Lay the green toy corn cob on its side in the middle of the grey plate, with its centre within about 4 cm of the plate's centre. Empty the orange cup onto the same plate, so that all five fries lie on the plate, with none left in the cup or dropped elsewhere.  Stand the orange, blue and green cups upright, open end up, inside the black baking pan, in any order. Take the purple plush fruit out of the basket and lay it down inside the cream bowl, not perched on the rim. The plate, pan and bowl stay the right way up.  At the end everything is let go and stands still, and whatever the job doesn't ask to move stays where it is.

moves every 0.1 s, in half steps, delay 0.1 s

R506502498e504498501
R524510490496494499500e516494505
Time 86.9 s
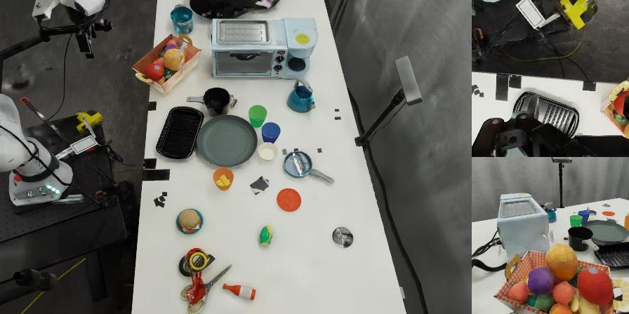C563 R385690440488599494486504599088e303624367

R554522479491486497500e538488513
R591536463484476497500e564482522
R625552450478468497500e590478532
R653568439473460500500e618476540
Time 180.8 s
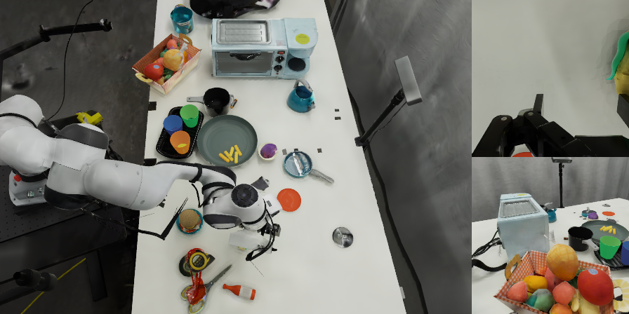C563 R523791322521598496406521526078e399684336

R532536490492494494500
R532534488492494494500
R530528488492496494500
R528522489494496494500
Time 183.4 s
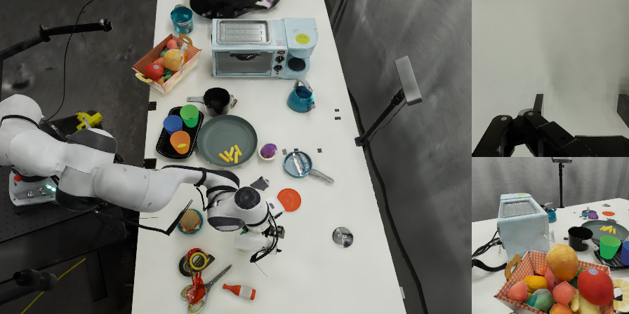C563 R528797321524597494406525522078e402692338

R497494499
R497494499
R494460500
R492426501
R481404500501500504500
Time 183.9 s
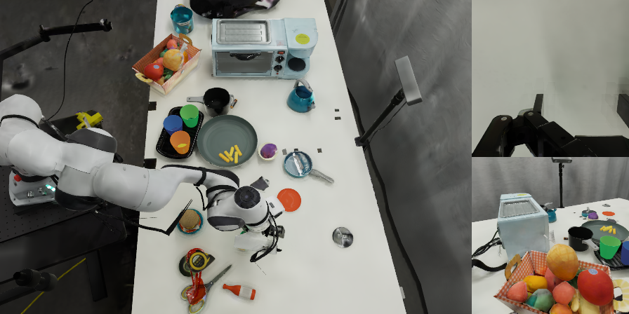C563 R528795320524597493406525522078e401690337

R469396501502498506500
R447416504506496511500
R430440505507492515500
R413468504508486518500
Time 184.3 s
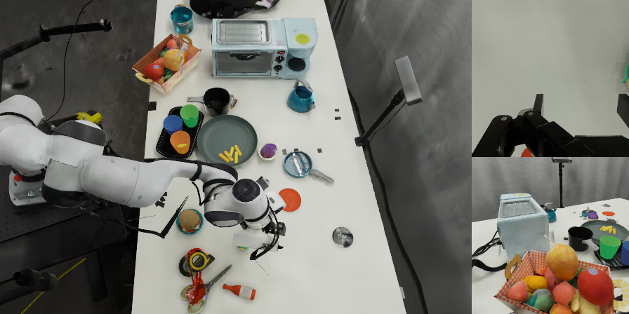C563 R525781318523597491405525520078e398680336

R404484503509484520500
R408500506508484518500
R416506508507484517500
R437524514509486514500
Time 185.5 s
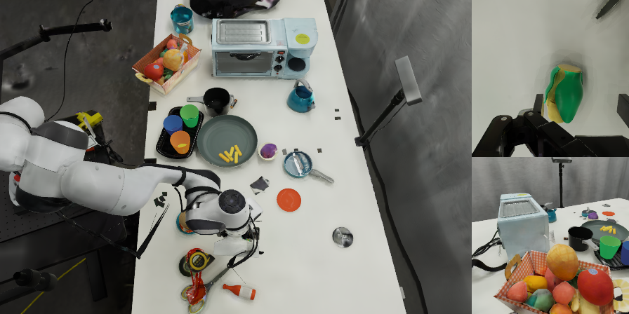C563 R503790316507600496401508508078e392672330

R537532503502500493500
R537530503502500493500
R537530503502500493500
R539530502502500493500
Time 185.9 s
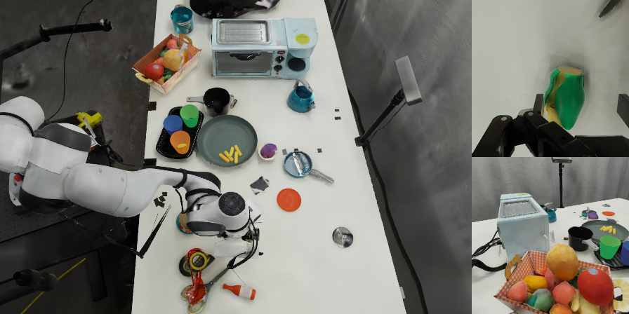C563 R503794316508600496401508509078e393674330

R539526502
R536522501
R536516501
R534512502
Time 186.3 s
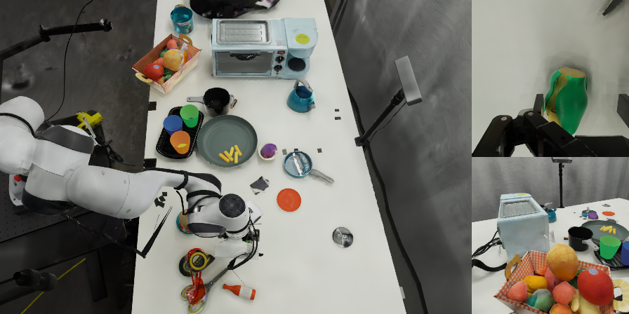C563 R503796317508600497401508509078e393676330

R534510502
R534510502
R530508501
R522506497
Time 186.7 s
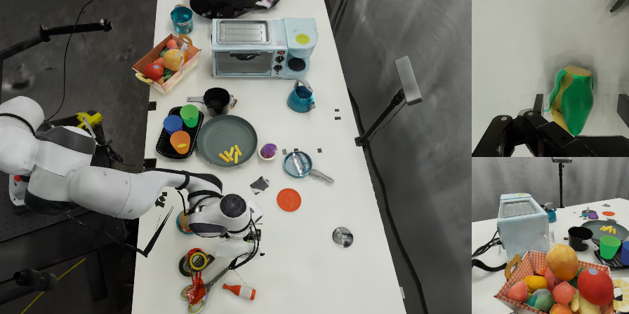C563 R505797317509600497401509509078e394677330

R515502495
R508498493
R503496495
R497494499
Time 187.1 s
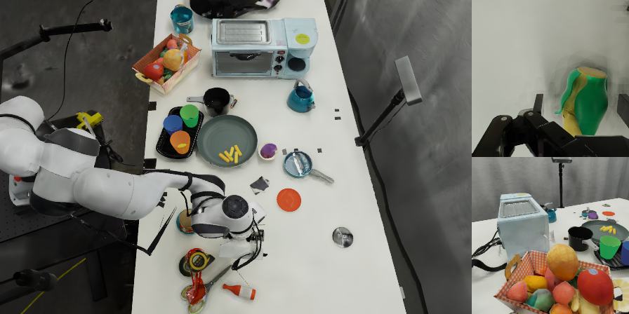C563 R508798317511599497401511509078e395680330

R496496501
R494498502
R494498502
R494498502
R494498502
R494498502
R494498502
R494498502
R494498502
R494498502
R494496502
R496496501
R498494501
R497496499
R497496499
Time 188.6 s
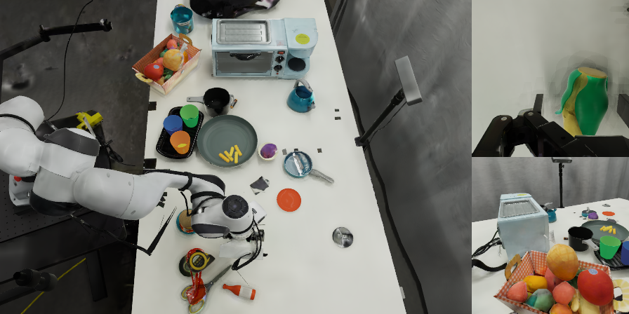C563 R508798317511599497401511508078e395680330

hold
hold
hold
hold
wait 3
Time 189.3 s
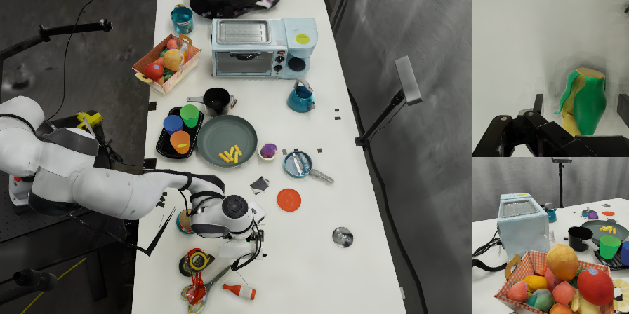C563 R507797317511599497401511508078e395679330

hold
R501500502501500502460
R501500502501500502460
R501500502501500502460
R501500502500500500460
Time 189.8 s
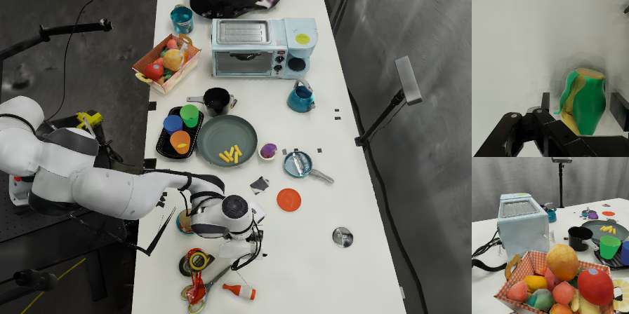C563 R507797316510599497401511508061e395679330

R503500501500500500460
R503500501500500500460
R501504504501500502460
R501504504500500500460
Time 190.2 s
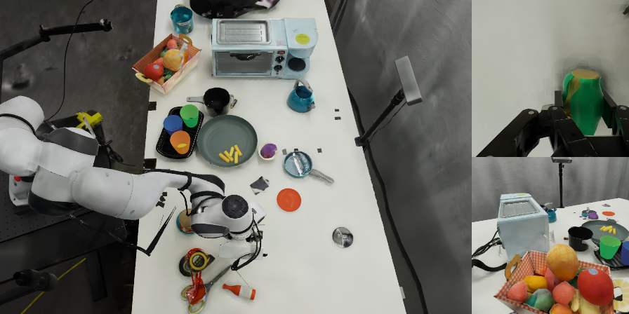C563 R507797316510599497401511508042e395679330

R501504504500500500460
R501504502
R503504501
R503504501
R503504501
R501476502
R501450504
R499428515
R495410523
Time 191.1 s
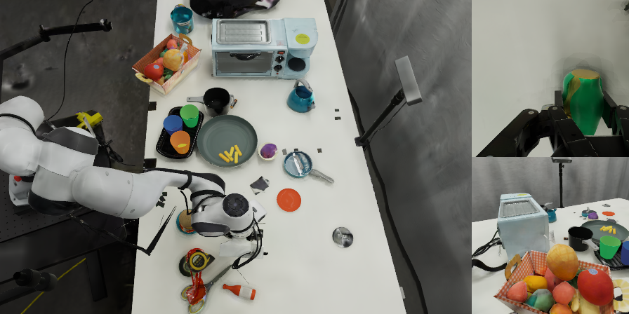C563 R508795317510599497401511508042e395678331

R485408540
R477416553
R469434567
R465448574
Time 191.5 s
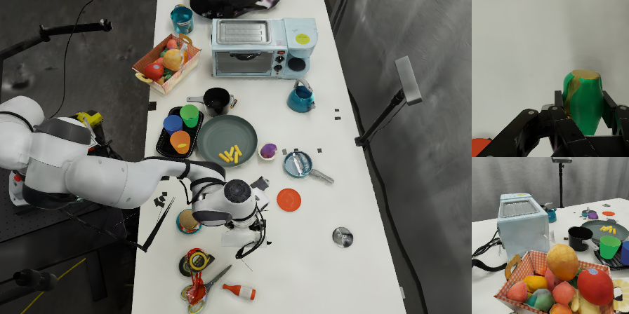C563 R509785322511599496401511507042e394672332

R463464581504504505490
R465474587502504506490
R468482590
R468484592
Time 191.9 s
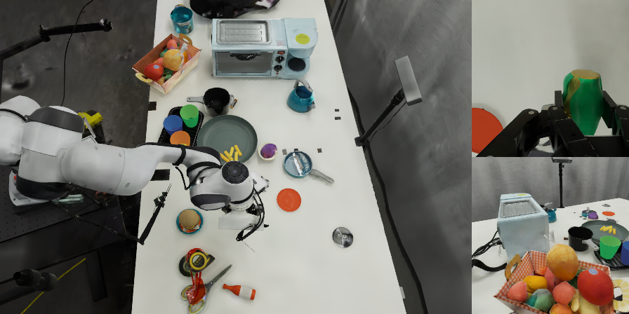C563 R506780336509599497401510507042e392665336

R470484589501504504490
R473482586
R475482586
R475482586501504502490
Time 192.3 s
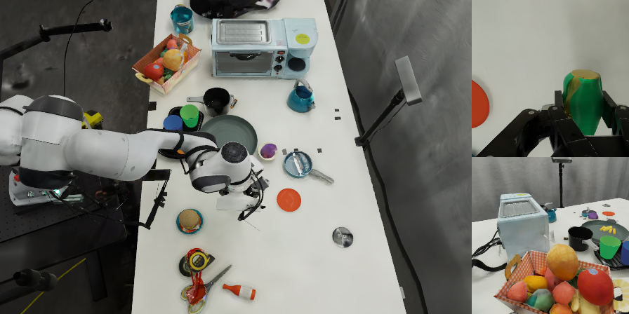C563 R503781350507600497401507507042e393662341

R475482586
R477482585
R477482585501502502490
R479482584
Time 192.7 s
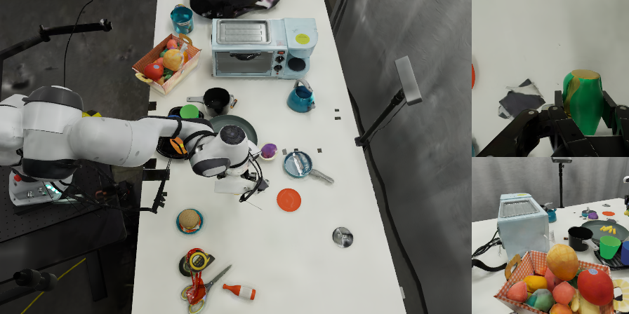C563 R500781364505600497400506507042e394660346

R479482584
R477482585501504502490
R477482585
R477482585501504504490
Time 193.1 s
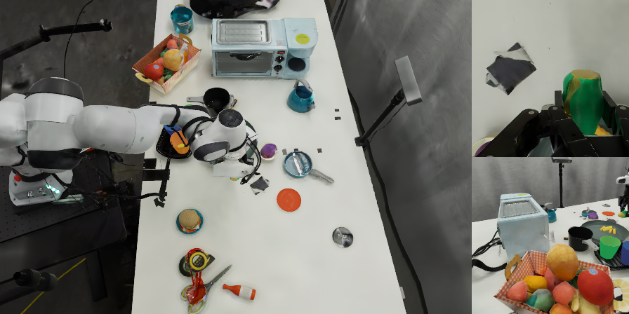C563 R498780378505600497400505507042e395659351

R476482583
R478482583
R479482584501504504490
R479482584
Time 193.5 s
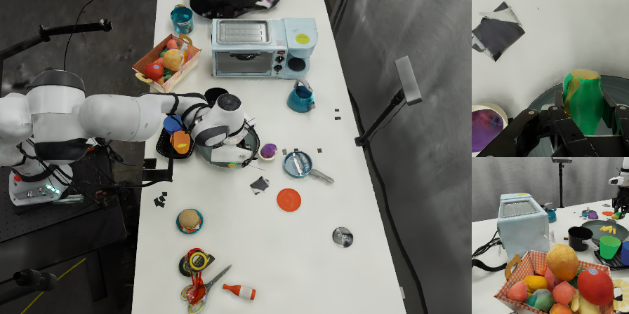C563 R496780392503600497400503507042e396658356

R479482586
R481482586501504504490
R482486583
R486490582
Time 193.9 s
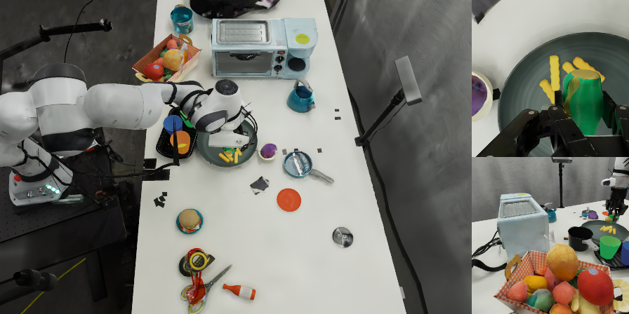C563 R492780406502600497400502507041e397658361

R491504576
R493518571501504502490
R499538557
R506550540
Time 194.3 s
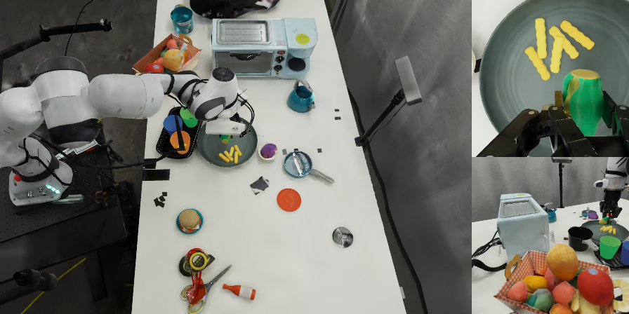C563 R489781418501600497400501507041e398659367

R512554525
R519548513
R525540507
R527532504503504495490
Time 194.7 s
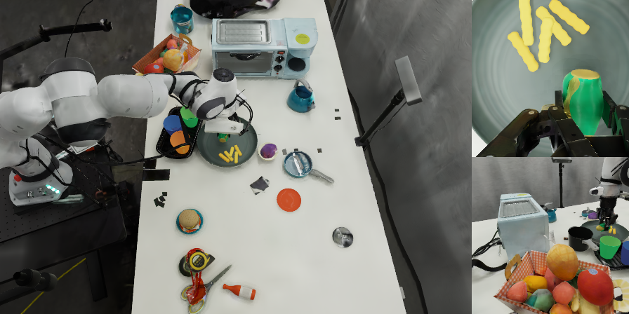C563 R486789422497600497400498508041e400663369

R528526504502504493490
R527524504502502493490
R527522504502502493490
R525522507502502493490
